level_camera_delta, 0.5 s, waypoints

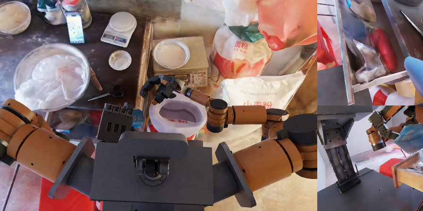R -21 1112 445, -65 16 -74, 35 -80 -48, 88, tips -96 -66 156, -130 -157 152, -107 -177 149, -37 -90 43, -18 -109 36. L -144 1120 371, -6 91 40, -37 -39 84, 1, tips -92 69 153, -101 116 135, -46 74 85, -37 90 43, -18 109 35. Camera 1214, 1 94 35, 100 -1 0

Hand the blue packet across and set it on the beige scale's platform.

R487502493495498500499t500500500i500500500m500500500r500500500 L513496502503504501499t501500500i500501501m500500501r500500501l500500500
